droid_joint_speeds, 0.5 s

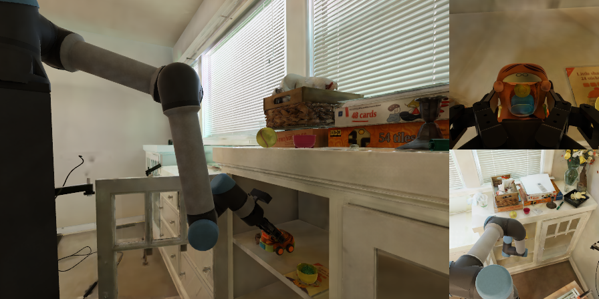R joints -219 20 61 -214 -76 -14, 661 -293 -310, 67 -24 -71, -34 -94 0, 65. Camera 23 -746 21, 67 74 -3, 74 -67 -2

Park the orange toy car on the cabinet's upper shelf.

[0.02, 0.11, -0.22, 0.11, -0.01, 0.02, 0.63]
